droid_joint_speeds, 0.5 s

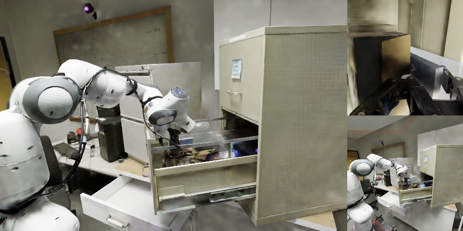R joints 5 -2 -16 -120 39 132 12, 620 -26 284, 40 41 -82, 58 58 57, 34. Camera -174 -568 662, 81 54 -24, 54 -84 -6

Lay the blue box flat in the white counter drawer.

[0.01, 0.05, 0.01, 0.08, -0.25, -0.08, 0.21, 0.59]
